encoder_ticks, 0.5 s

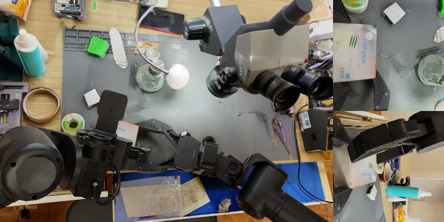R joints 10 -27 42 -100 -4 -5 25, 274 108 20, 31 91 -28, 95 -32 0, 76. L joints -11 65 -44 -135 106 41 59, 273 144 27, 27 -18 -95, -32 -94 9, 108. Camera 155 207 719, 26 -27 -93, -7 -96 26
2167,1741,2525,906,2000,1987,2336,76,1923,2792,1552,507,3256,2519,2725,108

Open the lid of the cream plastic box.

2169,1739,2526,906,2002,1996,2335,64,1926,2789,1549,517,3245,2518,2712,100
